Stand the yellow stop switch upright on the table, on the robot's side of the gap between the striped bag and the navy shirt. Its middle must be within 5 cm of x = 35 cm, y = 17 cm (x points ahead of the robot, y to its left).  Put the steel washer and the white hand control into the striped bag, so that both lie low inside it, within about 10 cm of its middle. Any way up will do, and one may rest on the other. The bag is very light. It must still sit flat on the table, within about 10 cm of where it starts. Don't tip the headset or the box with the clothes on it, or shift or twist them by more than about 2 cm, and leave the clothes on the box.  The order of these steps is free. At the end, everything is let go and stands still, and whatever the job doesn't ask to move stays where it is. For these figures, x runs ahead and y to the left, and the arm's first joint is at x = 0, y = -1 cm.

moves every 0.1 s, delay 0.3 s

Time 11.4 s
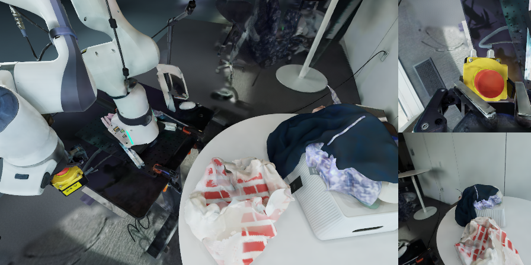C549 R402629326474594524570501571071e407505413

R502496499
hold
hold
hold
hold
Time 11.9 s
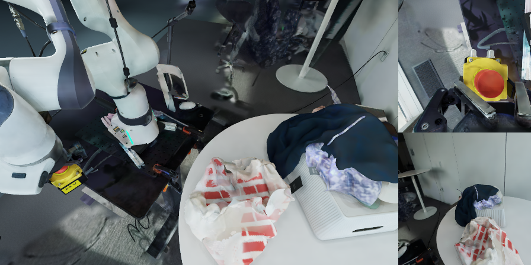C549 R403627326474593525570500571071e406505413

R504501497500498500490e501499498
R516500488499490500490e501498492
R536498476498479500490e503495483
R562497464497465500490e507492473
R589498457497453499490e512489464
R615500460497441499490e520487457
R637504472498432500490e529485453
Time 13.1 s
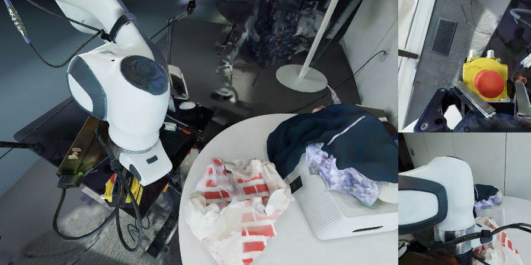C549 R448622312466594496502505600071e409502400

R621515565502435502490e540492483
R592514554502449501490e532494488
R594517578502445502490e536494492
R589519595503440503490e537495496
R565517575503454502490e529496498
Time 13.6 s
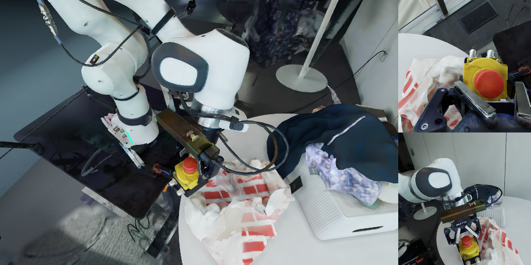C549 R496623325478593471430505571071e420499391

R558519590503452503490e530497501
R549519595503451503490e529498504
R543519602503450503490e528498506
R531519593503457503490e525499507
R518517566503469502490e519499506
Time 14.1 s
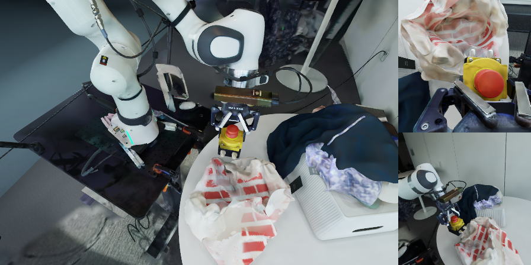C549 R525626358497593463401502514071e429498390

R509514534503482502490e514499504
R504511511503491501490
R503509501503495501490
R503508500503496500490
R503508500503497500490
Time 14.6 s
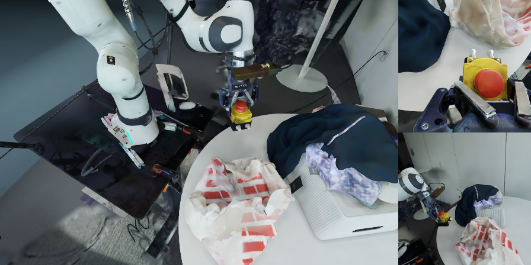C549 R534629386510593465404500472071e435497392

R502508500503497500490
R501508499
R500507499
R499505499
R498502500
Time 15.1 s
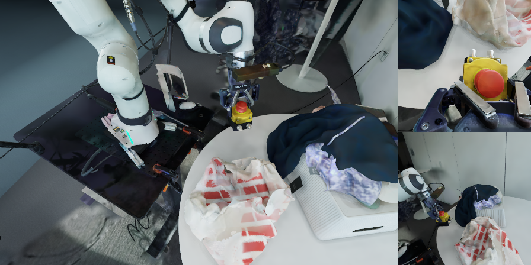C549 R535630387511594466405500469071e436497392

R498500501
R498499501
R499499501
R499498500
R499498500
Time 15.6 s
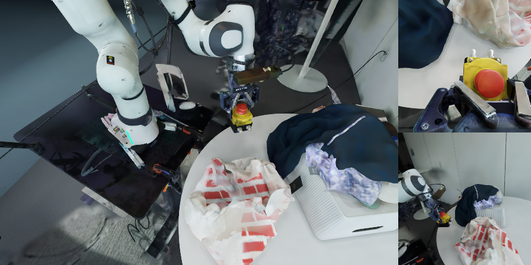C549 R535632387511594468405500468071e437497392

R499498500
R499498500
R499498500
hold
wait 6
R500512500
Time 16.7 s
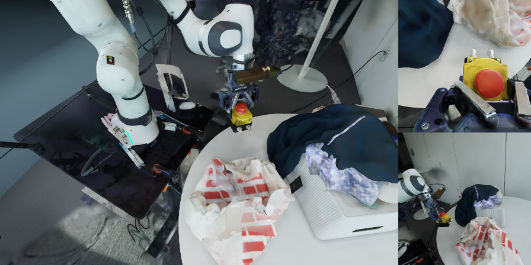C549 R535631387511594468405500468071e437497392

R500524500
R501537500
R502546499
R504552499
R505554500
R505554500
R507553500
R509551500
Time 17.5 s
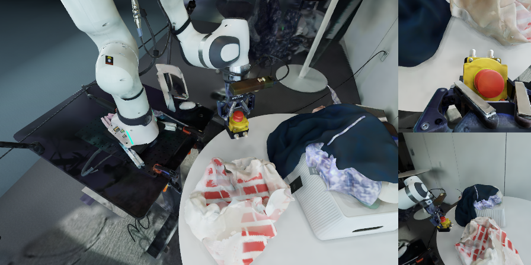C549 R533642387511594468406500467071e446498393

R510550500
R509544500
R508538499
R507527499
R507518500
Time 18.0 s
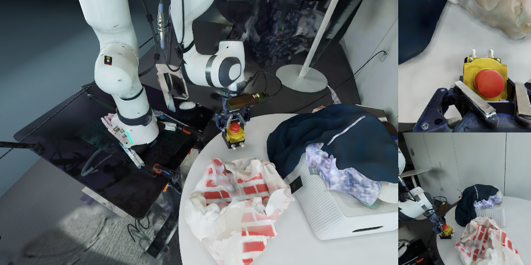C549 R533658387511594468406500467071e464502395

R506512500499501499517
R506509500499501499517
R504508501500501499517
R503508501500501499510
R499496506
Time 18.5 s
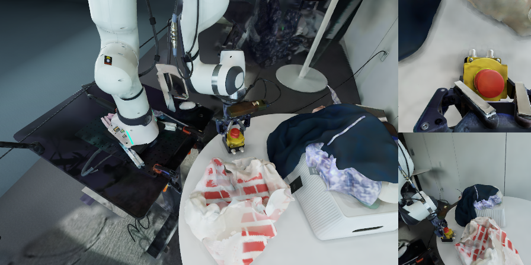C549 R534664386510594468405499468074e472505395

R496481510
R492459519
R485439524
R477427526498498501460
R470424525498498501460
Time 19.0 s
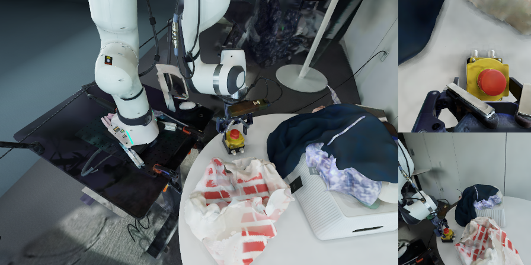C549 R536663388511594469405501470088e470505396

R470444516498498502460
R473466506499498502468
R477485499499498503478
R481496496499499504489
R485499497499499504500
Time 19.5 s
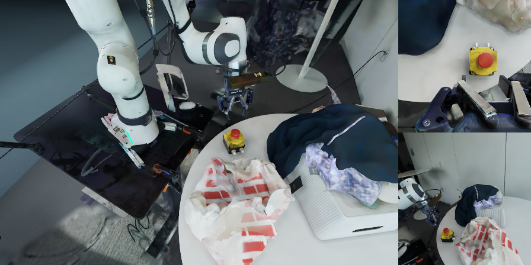C549 R535642398513594468405503470058e449498396

R487499497499499504500
R491497498
R494496499
R497497500
R499498500
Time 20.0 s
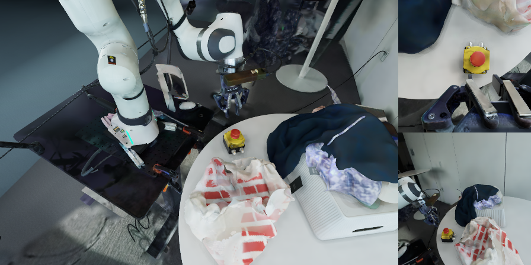C549 R531640398512594468405501469041e443497395

hold
hold
hold
hold
R498505506502499501500e504500501
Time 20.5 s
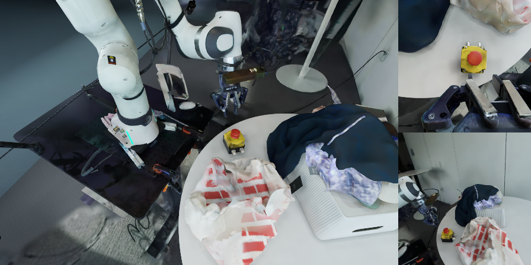C549 R529639398511594467405500468041e441497394

R489514524506495504500e508500503
R477526549511490507500e514501506
R464538572516485509500e521502510
R454545583519482509500e528503515
R448548580519481509500e532504519
R448545567517482507500e532505522
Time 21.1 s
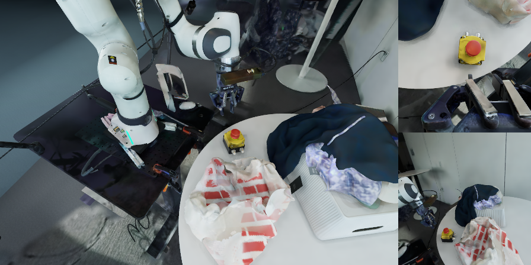C549 R525642405508596474407497463041e441497395

R453539550513484505500e530506524
R463531533510487503500e525506522
R477522519506491501500e520505517
R490514510503495499500e515504512
R499508505502498498500
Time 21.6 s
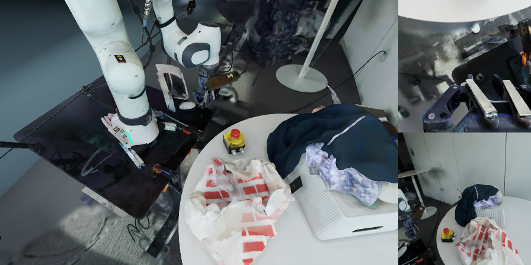C549 R505657431500600496418497443041e448498400

R503505503
R504504503
R504503504
R504504504
R502504503
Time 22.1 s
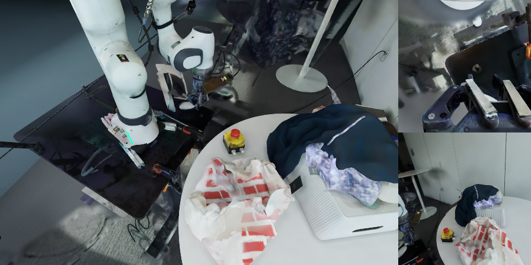C549 R500661434498600499422498438041e451499403

R501503501
R501502500
hold
hold
hold
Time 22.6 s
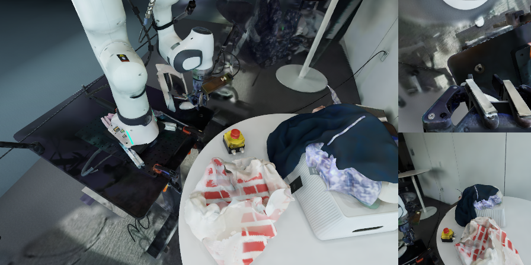C549 R500661435500600500422500438041e452499404

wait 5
R501502501
R500505500
R499507500
R499510500
R499512500
R499512500
R499512500
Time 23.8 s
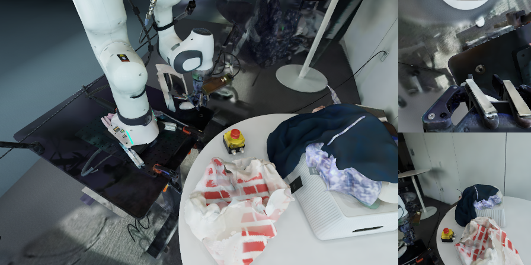C549 R500662435500600500422501438041e454500405

R499512501
R500512501
R500512501
R500513501
R500512501
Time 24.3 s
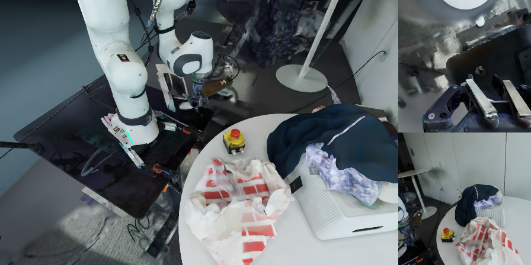C549 R500665434500600500422501438041e458501408

R500512501
R500512501
R500512500
R499512500
R499512500
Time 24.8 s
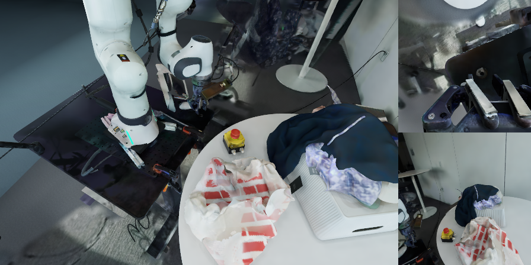C549 R500668435500600500422501438041e462503410

R499511501
R500510501
R500509501
R500508501
R499508501
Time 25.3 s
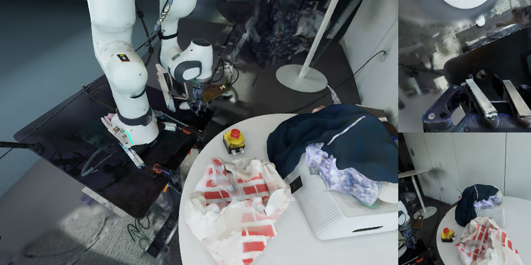C549 R500671434500600500422500438041e466505413

R499508501
R499508501
R499508500
R499508500
R499508500
